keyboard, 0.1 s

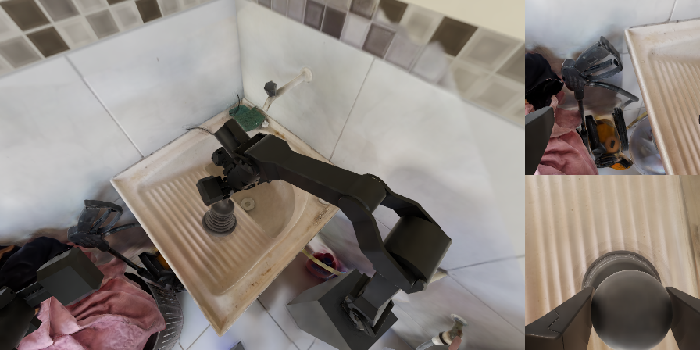R -101 526 278, -49 86 12, 75 35 56, 36. L -332 350 42, -42 64 65, 84 -1 54, 86. Camera 637, 0 85 53, 100 0 0

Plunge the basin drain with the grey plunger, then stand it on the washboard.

R> d5 f1 w15 i1 l1 x36
